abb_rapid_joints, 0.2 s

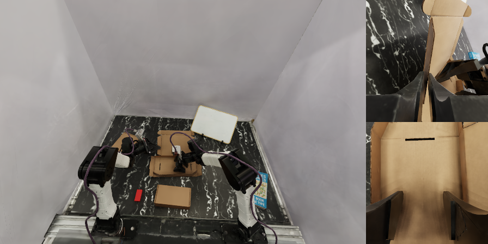R joints 33 121 68 6 -48 -38, 333 46 26, -3 87 -50, 100 3 0, 64. L joints -1 112 42 55 46 -38, 417 158 91, 65 -74 -18, -40 -54 74, 5. Camera -104 6 887, 68 0 -73, 3 -100 3
T_ROB_R: MoveAbsJ [33.1,121.5,68.2,6.4,-47.8,-37.9], vmax, fine, tool0;
T_ROB_R: g_MoveTo 64.1;
T_ROB_L: MoveAbsJ [-1.3,111.9,41.7,54.8,46.4,-38.3], vmax, fine, tool0;
T_ROB_L: g_MoveTo 4.7;

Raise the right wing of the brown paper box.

T_ROB_R: MoveAbsJ [33.1,122.6,68.2,5.2,-45.9,-38.5], vmax, fine, tool0;
T_ROB_L: MoveAbsJ [-1.1,111.9,41.8,54.4,46.4,-37.8], vmax, fine, tool0;
T_ROB_L: g_MoveTo 0.2;
